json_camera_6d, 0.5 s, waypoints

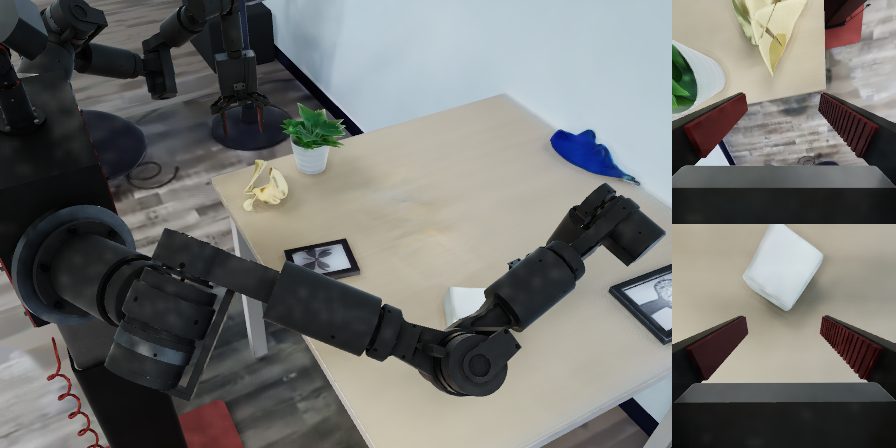R 326 179 1130, -12 59 80, 87 -32 36, 86. L -242 -239 1571, 1 77 64, -96 19 -22, 86. Camera 985, 0 -75 -66
{"right": {"position": [0.326, 0.179, 1.130], "rotation": [-0.473, -0.743, 0.474, 0.873, -0.324, 0.364], "gripper": 0.086}, "left": {"position": [-0.242, -0.239, 1.571], "rotation": [0.292, 0.607, -0.739, -0.956, 0.190, -0.222], "gripper": 0.086}}

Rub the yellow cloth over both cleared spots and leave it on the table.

{"right": {"position": [0.326, 0.178, 1.130], "rotation": [-0.473, -0.743, 0.474, 0.873, -0.324, 0.364], "gripper": 0.086}, "left": {"position": [-0.170, -0.158, 1.479], "rotation": [-0.142, 0.656, -0.741, -0.990, -0.099, 0.102], "gripper": 0.085}}
